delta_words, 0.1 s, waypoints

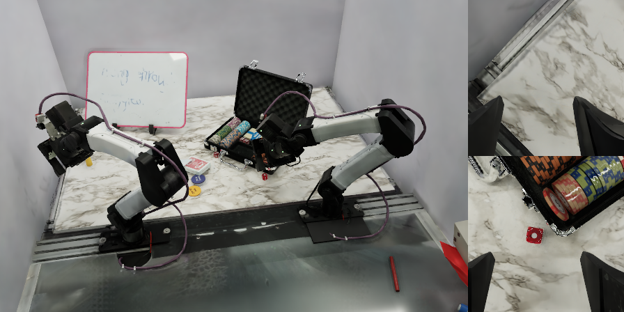R 118 850 1011, -28 70 66, 92 1 38, 75. L -493 759 894, -62 66 42, 57 1 82, 61. Camera 928, 0 63 78, 100 0 0

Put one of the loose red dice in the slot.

R right 4 up 4 near 6 tipaway 1 cw 9 tipright 1 open 1 L right 1 tipaway 0 open 1
